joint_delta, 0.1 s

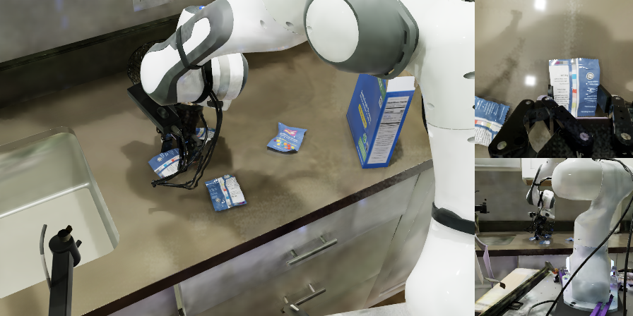R joints 22 32 10 -112 19 143 78, 503 367 10, -14 26 -96, 88 47 0, 62. Camera -243 352 824, 66 -11 -74, -16 -99 0

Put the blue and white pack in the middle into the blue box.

R561403418452389439625460
